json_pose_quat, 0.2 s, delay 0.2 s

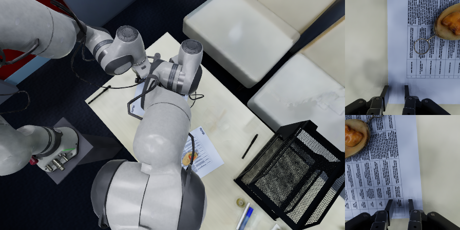R 603 37 15, -5 -3 -100, 90 43 -6, 28. L 508 246 14, -3 -1 -100, -86 -51 3, 29. Camera 340 -113 852, 14 12 -98, 67 -75 0
{"right": {"position": [0.603, 0.037, 0.015], "rotation": [0.013, -0.535, -0.844, 0.026], "gripper": 0.028}, "left": {"position": [0.508, 0.246, 0.014], "rotation": [0.011, 0.869, -0.495, -0.009], "gripper": 0.029}}

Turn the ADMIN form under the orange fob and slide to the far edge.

{"right": {"position": [0.571, 0.020, 0.029], "rotation": [0.008, -0.528, -0.849, 0.019]}, "left": {"position": [0.491, 0.238, 0.030], "rotation": [0.016, 0.902, -0.432, -0.012], "gripper": 0.028}}
